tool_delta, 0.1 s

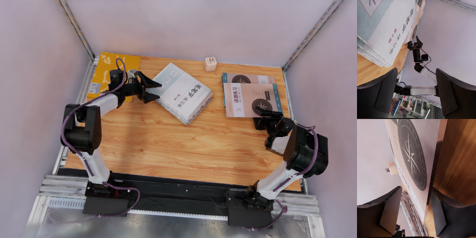R 423 877 433, 1 42 91, -1 91 -42, 51. L -84 767 490, 86 31 39, 20 -93 31, 63. Camera 921, 2 91 41, 100 -2 0

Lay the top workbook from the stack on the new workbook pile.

R497497507508500501458 L498516514495492499503
